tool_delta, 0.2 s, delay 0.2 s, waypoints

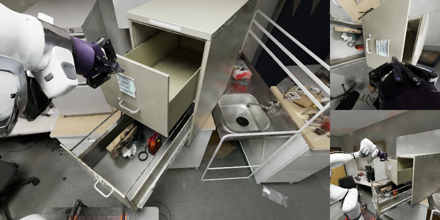R -135 271 397, 42 66 62, 37 -75 54, 0. Camera 1006, 0 75 66, 100 0 0

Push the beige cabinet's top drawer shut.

R504488516500502499499
